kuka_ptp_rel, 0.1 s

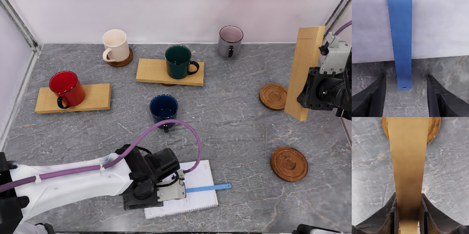R joints -11 78 62 -28 -8 -5, 367 -349 175, 72 1 -70, -2 -100 -4, 16. L joints -57 97 52 -46 0 26, 138 118 14, 0 1 -100, -99 -10 0, 36. Camera 1 -5 718, 49 0 -87, 0 -100 -1

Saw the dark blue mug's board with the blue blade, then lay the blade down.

R: PTP_REL {A1 0.96, A2 1.70, A3 2.37, A4 -3.58, A5 0.46, A6 -8.88}
R: GRIP(0.0)
L: GRIP(35.8)
